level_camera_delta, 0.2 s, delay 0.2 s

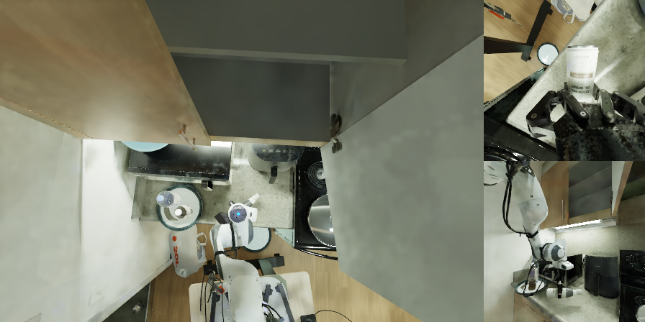R -12 1340 -27, -1 100 0, -62 0 78, 53. Camera 1406, 1 98 19, 100 -1 0

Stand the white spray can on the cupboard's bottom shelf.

R501501500500500499460
